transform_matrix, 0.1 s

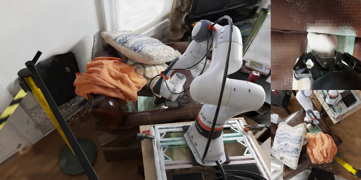R 391 120 62, 6 26 -96, -15 96 25, 73. Camera -420 367 1151, 67 -5 -74, -7 -100 0
matrix: -0.987 -0.145 0.062 0.391 -0.124 0.957 0.260 0.120 -0.097 0.249 -0.964 0.062; gripper: 0.073

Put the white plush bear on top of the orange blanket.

matrix: -0.987 -0.146 0.063 0.391 -0.125 0.958 0.260 0.120 -0.098 0.248 -0.964 0.065; gripper: 0.034
